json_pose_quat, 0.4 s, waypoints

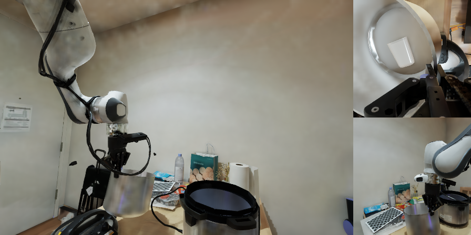R 457 156 277, 8 -2 -100, -100 5 -8, 8. Camera -28 -304 484, 92 38 7, 38 -93 4
{"arm": {"position": [0.457, 0.156, 0.277], "rotation": [0.023, -0.687, 0.725, -0.032], "gripper": 0.008}}

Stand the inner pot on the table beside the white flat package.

{"arm": {"position": [0.530, 0.159, 0.239], "rotation": [0.032, -0.689, 0.724, -0.033], "gripper": 0.000}}
